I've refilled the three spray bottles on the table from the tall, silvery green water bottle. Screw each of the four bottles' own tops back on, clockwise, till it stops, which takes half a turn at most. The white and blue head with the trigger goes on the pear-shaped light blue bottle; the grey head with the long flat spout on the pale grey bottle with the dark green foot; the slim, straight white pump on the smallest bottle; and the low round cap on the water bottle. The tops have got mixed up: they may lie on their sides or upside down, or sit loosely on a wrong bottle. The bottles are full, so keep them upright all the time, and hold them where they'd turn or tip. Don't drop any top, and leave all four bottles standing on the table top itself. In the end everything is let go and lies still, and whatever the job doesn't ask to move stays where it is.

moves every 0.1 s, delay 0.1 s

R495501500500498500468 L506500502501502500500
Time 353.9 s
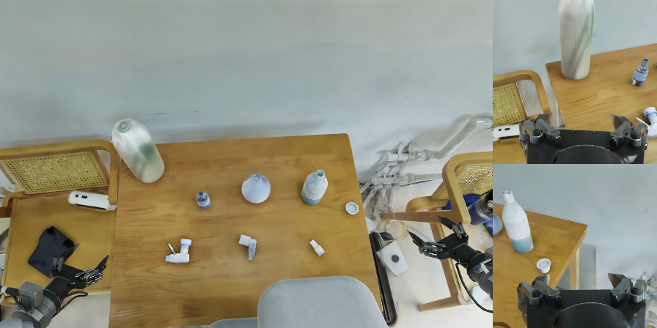C565 R617759325464558573589498546088e625730183 L397762309525559577595500470088e412725167

R489503500501495501468 L513500504502504500500
R474508500502489502478e508482502 L531501510503509499500e491485504
R464511500502485503494e512479505 L545502515505514499500e485483509
R455516498501482504500 L558506517504517499500
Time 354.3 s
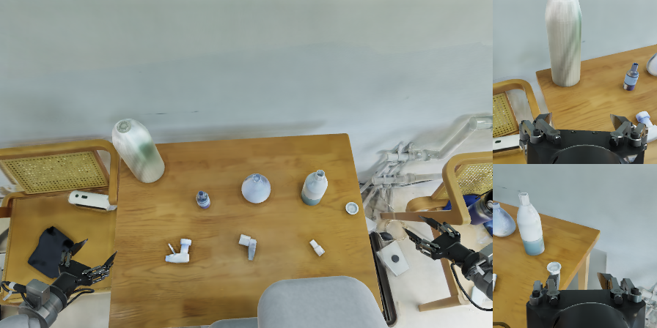C565 R609760325454555570583498556057e627728185 L405761313532555577592501461088e410723168

R450517499501481505500 L564505519505518498500
R448517500500481505500 L569502521505519498500
R447516500500482505500 L568502521504518497500
R448516499499483505500 L570501521504518497500
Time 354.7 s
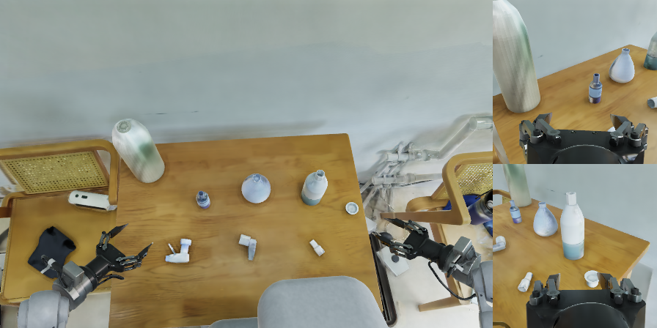C565 R588766325433551555565502576057e634725193 L430763321552549570580503440088e399721178

R449515499498484505500 L569501520504517497500
R450513500497486504500 L569500519503517498500
R450514499497488504500 L568501519502516498500
R450512499496488503500 L567501518502516498500
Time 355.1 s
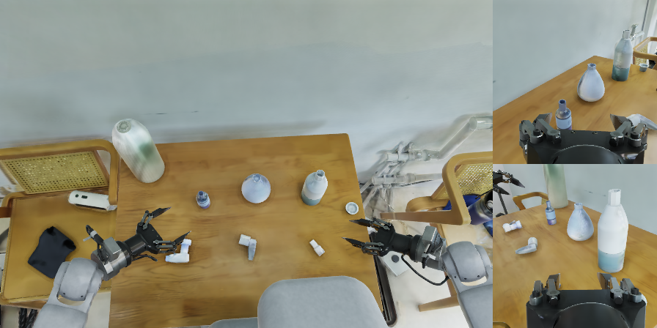C565 R566773324420547537546509588057e644722208 L458763331569543559563504423088e385718199

R450512498495489502500 L565503517501515499500
R451511498496490500500 L563503518500514501500
R451511496495491500500 L562502517499514502500
R451510497495492499500 L562502518499514503500
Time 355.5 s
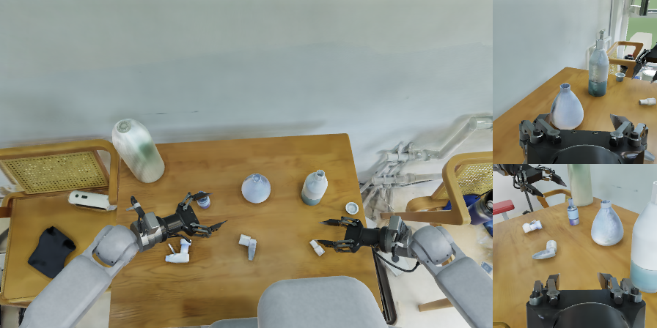C565 R546778323415548522533515593057e650716230 L485762339580541543546504411088e377706233

R452511497495493497500 L561502519499514503500
R452510496495494495500 L562501519498514504500
R452510495495495494500 L562501521498513506500
R453512494496496493500 L562500521498513507500
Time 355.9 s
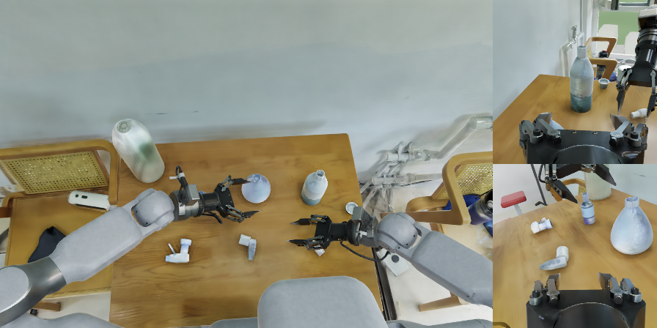C565 R526782323416553513527520594057e650704258 L511763347585546526527503404088e384694270

R453512494497496492500 L562500521498513507500
R457512495497497493500 L556502520499511506500
R462512496498498494500 L550503517499508505500
R474512497499499496500 L534505512499504503500
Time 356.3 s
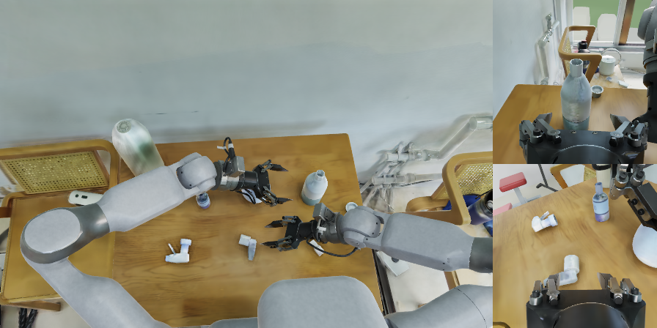C565 R508787322422562508526521594057e641696284 L535764355583554509510502401088e402689296

R482509497 L522505507500503501500
R491506499 L510505503
R496503501 L505503501
R499501502 L502501501
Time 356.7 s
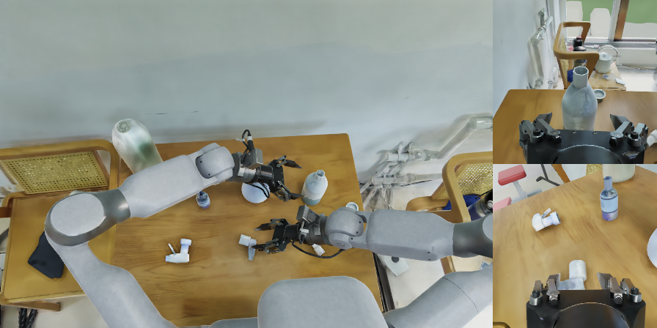C565 R502790321424564507526521594057e635696294 L543766357583556506506501400088e411689304

hold
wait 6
R491507500498499500500 L510507500
R483514500497499500500 L519514501
R484515501 L523518499
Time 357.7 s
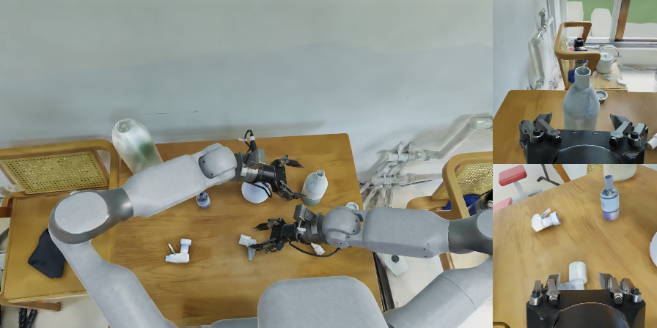C565 R499792321423564505525523594057e633696297 L546767358583556506506501400088e413690306

R486513501498500500500 L522518501
R492507501 L520516502499499501500
R498502501 L517514501
L509507501
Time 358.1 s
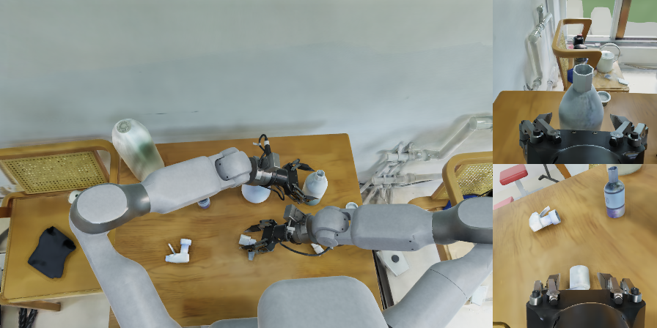C565 R494796322424564504525525594057e627698304 L554774358582557506507501400088e420694311

L502503500
hold
hold
hold
R501500500500500500460 L500500500500500500460
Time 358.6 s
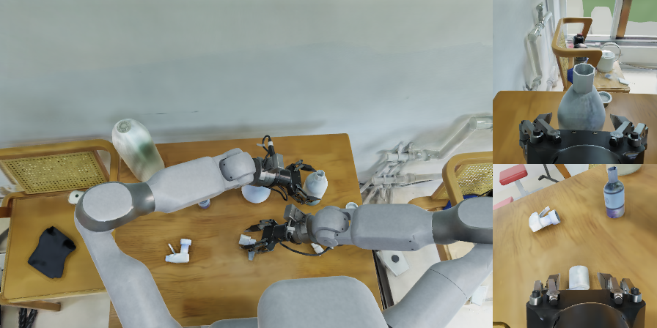C565 R494796322424564504525525594057e627698304 L556776358582557506507501400088e421695312

R501500500500500500460 L500500500500500500460
R500500500500500500460 L500500500500500500460
R500500499500499499472 L500500500500500500460
R500500499500499499472 L500500500500500500460
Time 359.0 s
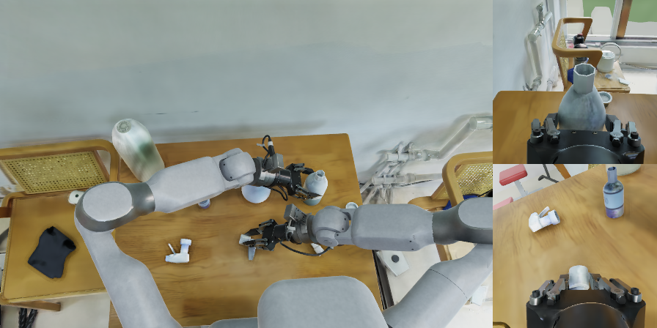C565 R495796322424564504525525594029e628698303 L556776359582557506507501400065e421695312

R500500500500500500472 L500500500500500500460
hold
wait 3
R500496500
R500491500501499500490
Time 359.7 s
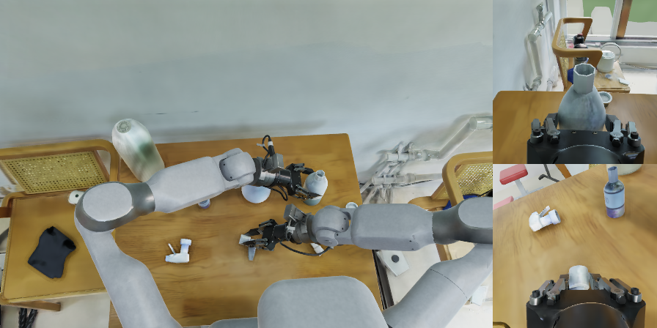C565 R495796322424565503525525594029e628698303 L556776359582557506507501400065e421695312

R502480500505496499490
R503472500509493498490
R505467501518486498490
R508466500524481497490
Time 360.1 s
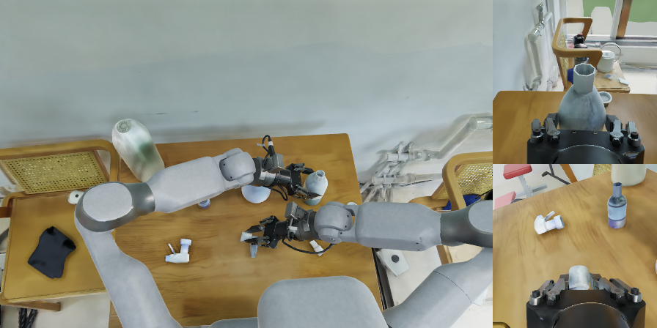C565 R496788322425566504517514597029e630694300 L556776359582557506507501400065e421695312

R511467500528479497490
R512468499531477498490
R512469498532478500490
R512469498532479502490
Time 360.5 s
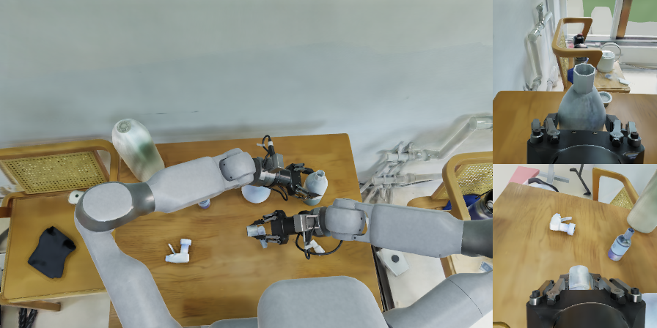C565 R500774323424565509486470594029e636688290 L556776359582557506507501400065e421695312

R512470498531480503490
R513471499532481504490
R514472500533482504490
R515473501532483504490
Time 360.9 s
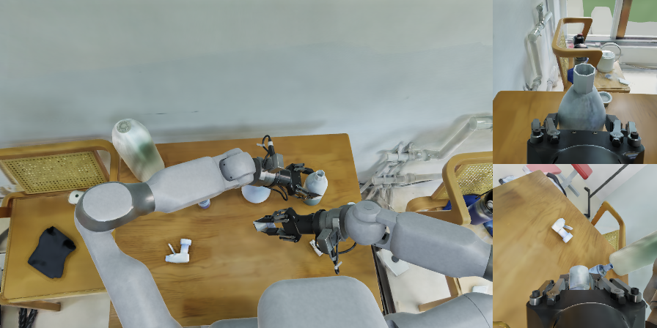C565 R506761324417554514464429561029e645692274 L556776359582557506507501400065e421695312

R515474503532484504490
R517475505533485504490
R519475509533486504490
R520477511532487503490
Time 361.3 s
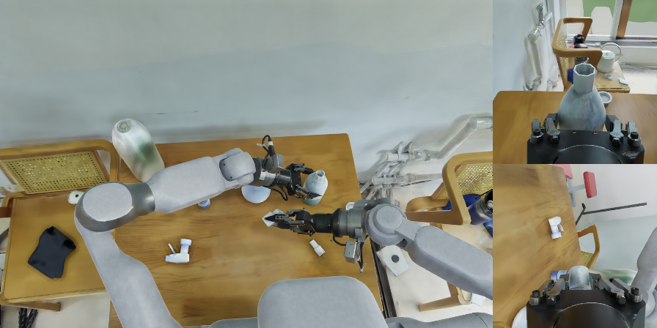C565 R512750324410540516461408509029e651701259 L556776359582557506507501400065e421695312

R522480512531488501490
R523481513531488500490
R524483516531487498490
R525485519531487496490
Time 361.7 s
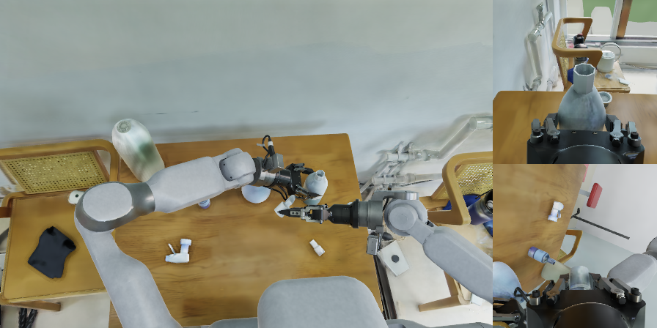C565 R520742328406531513467416458029e652706252 L556776359582557506507501400065e421695312

R528487523531486494490
R529488526531485492490
R531492531531482488490
R531496534530480485490
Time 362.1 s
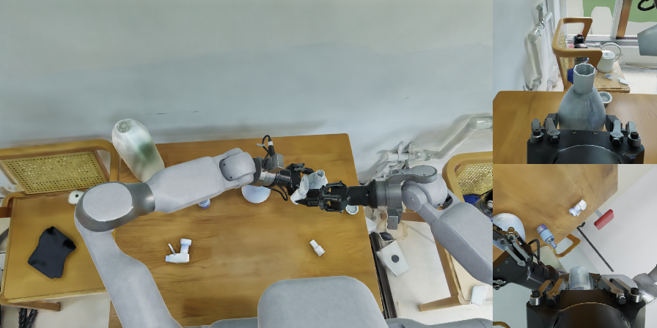C565 R531738336406535505476448418029e651702257 L556776359582557506507501400065e421695312

R532501538527478482490
R532505538524476480490
R528507537520476482490
R525510534516477483490
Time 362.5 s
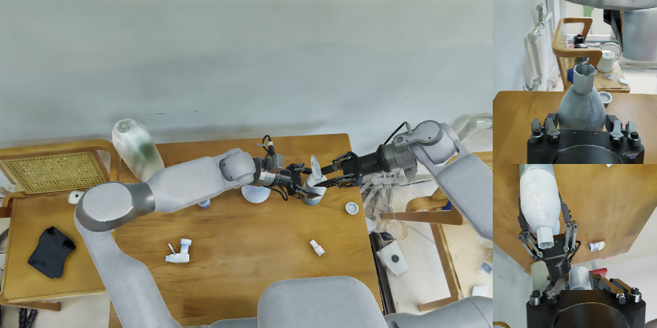C565 R543740348419558490503487401029e644690275 L556776359582557506507501400065e421695312

R518514525510484488490
R511513517506491493490
R507511508502496496490e490490510
R502506503e493490505
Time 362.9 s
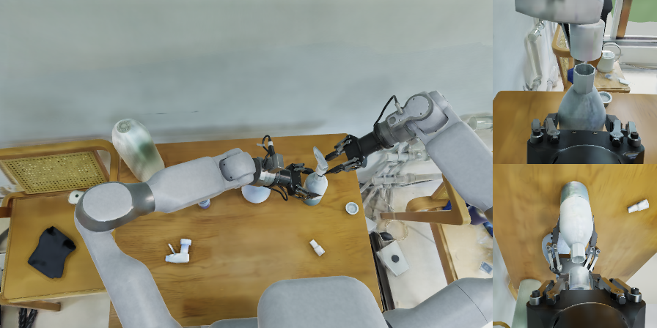C565 R549745357432571483523499403029e636682287 L556776359582557506507501400065e421695312

R502502502
R501500502
hold
hold
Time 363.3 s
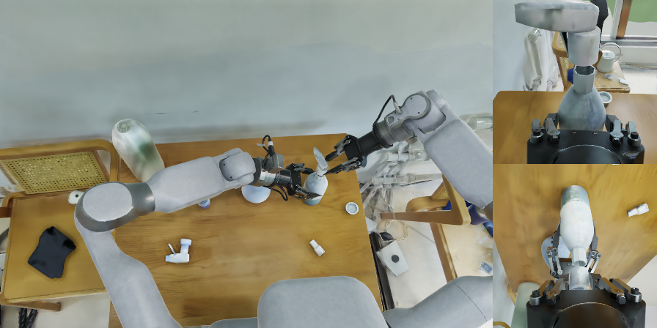C565 R550746357432572482524498403029e635680288 L556776359582557506507501400065e421695312

hold
R500502499502500500490
R500504498503500499490
R500507496
R499509497
R500509498
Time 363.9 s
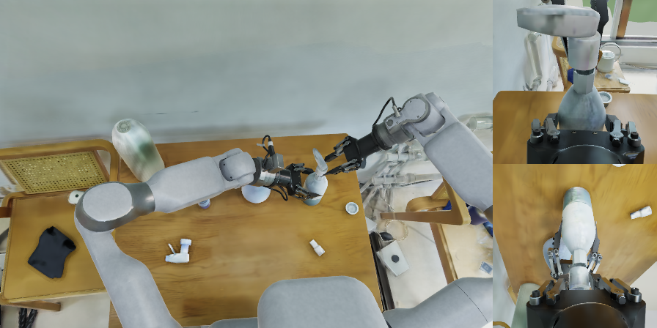C565 R549747357433573485523501403029e635680287 L556776359582557506507501400065e421695312

R501508498e497494501
R500504499e497494500
R500502500
hold
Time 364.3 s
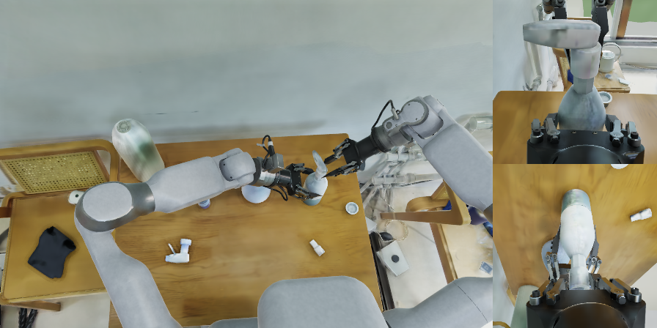C565 R550750357433572484524501403029e635679287 L556776359582557506507501400065e421695312

hold
R500502500
R500506500
R500509500
R500510500
R500510499
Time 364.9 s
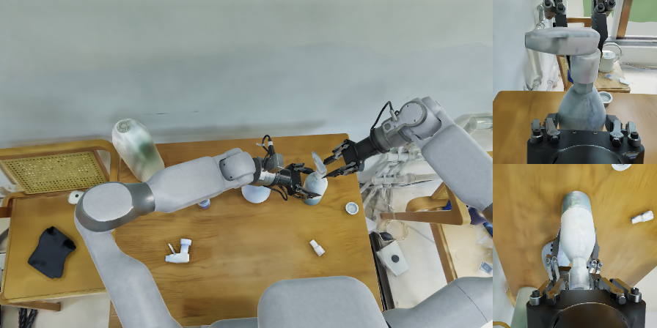C565 R549752357433573484524501403029e635679287 L556775359582557506507501400065e421695312

R500510499
R500511499e497495502
R500511499e497494502
R500508499
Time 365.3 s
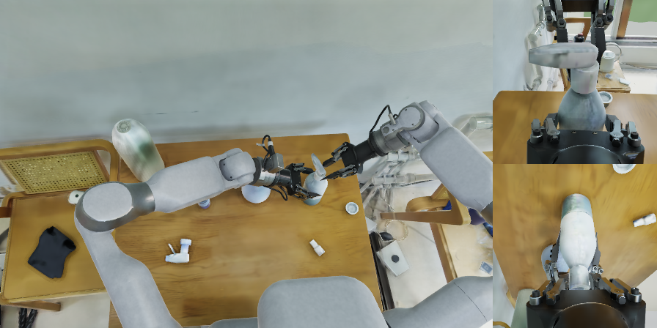C565 R549755357433572485524501403029e635679288 L556776359582557506507501400065e421695312

R500507499500502500490
R500505499500504500490
R500506499500508500490
R500506499500511499490
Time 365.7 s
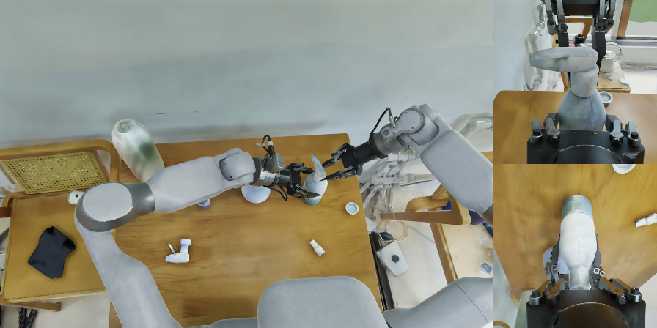C565 R549756357432572488519502402029e636679286 L556776359582557506507501400065e421695312

R500506498499515499490
R500506498499519499490
R500506498500520500490
R500506497500519500490
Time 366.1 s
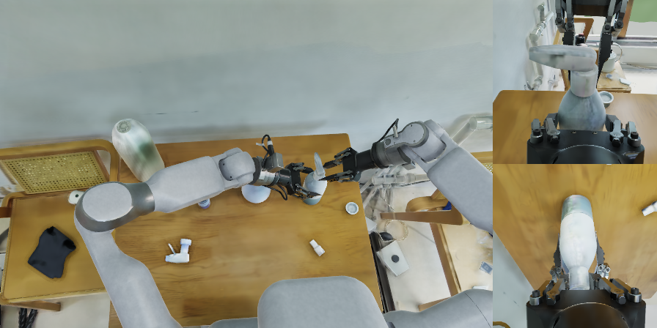C565 R549756358431572505495502400029e642683276 L556775359582557507508501400065e421695312

R501505497500519499490 L501500498
R501506497500520499490 L501500498
R500506497499520500490 L501500498
R500506498499519500490e507514480 L501500498
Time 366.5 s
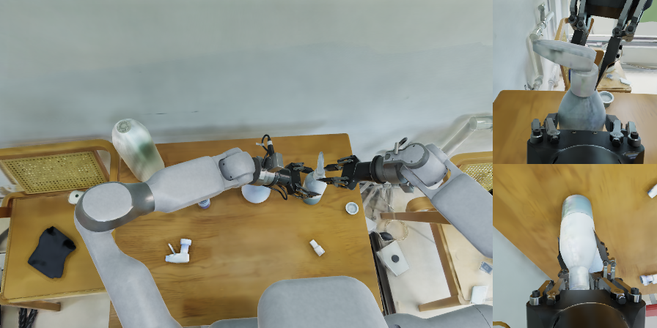C565 R549756358435572525466502406029e648690265 L555776359582557507508501400065e421695312

R501506498500518499490e505511484 L501500498
R501506497500517499490 L501500498
R501506497499515499490 L501500497
R501506497499514499490 L501500497
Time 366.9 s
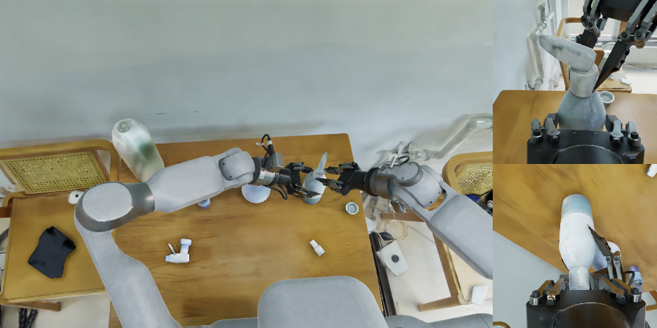C565 R549756359443571542442502418029e650695259 L555776360582557507508501400065e421695312

R502506497499514499490 L501500497
R502506497499513499490 L501500497
R502506497499512499490 L501500497
R502506498499513499490e498487503 L501500497
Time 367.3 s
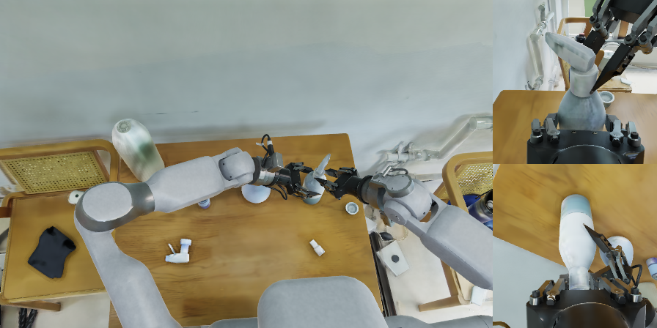C565 R549756359453571552427501432029e650696258 L555776360582557507508501400065e421695312

R501506498499514499490e496480507 L501500498
R502506498500514499490 L501500498
R500500500500500500490 L501500497
R500500500500500500490 L501500497
